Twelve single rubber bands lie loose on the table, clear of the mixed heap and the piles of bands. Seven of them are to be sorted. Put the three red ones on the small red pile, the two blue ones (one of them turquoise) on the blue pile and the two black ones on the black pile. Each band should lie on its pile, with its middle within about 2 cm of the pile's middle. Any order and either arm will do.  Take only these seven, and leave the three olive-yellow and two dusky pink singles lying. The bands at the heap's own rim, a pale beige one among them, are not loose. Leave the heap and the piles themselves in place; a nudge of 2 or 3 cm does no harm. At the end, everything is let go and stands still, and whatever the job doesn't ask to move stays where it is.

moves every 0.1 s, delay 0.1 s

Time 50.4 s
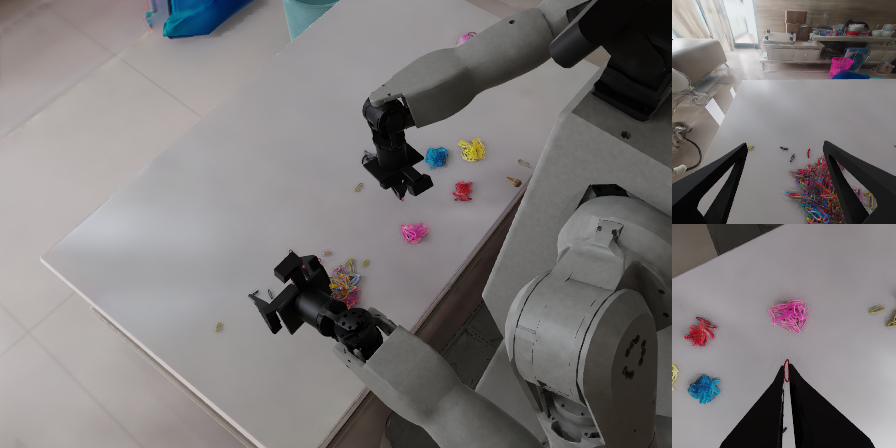C559 R537787443521596480415507447006e624704488 L472762383431536563566498575089e595751281

R536502509e538499502
R538503508
R538503508
R535502510
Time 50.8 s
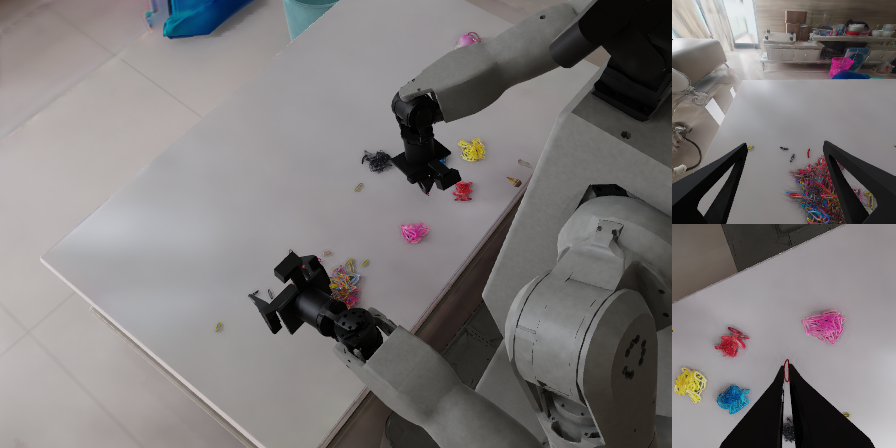C559 R551787447521596480415508447006e638703489 L472762383431536563566498575089e595751281

R535504510
R534506508
R523505505e524499496
R517508503e518503495
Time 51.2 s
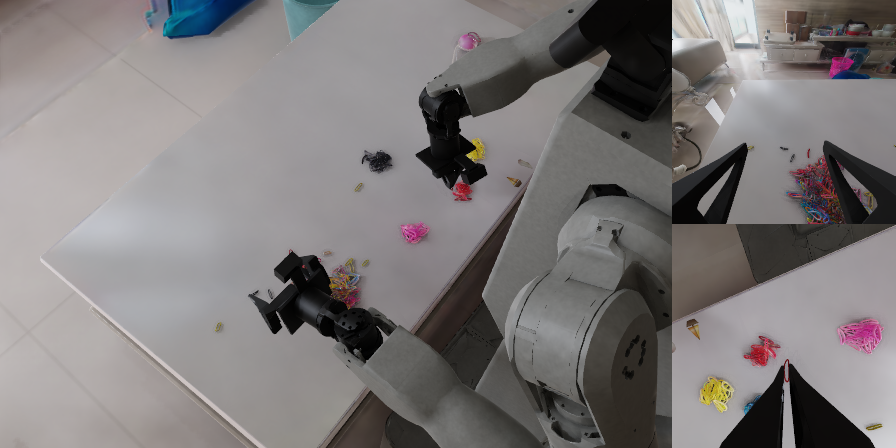C559 R563789450521596480415508448006e649699489 L472762383431536563566498575089e595751281

R516512502
R516512501
R513509500
R508508501
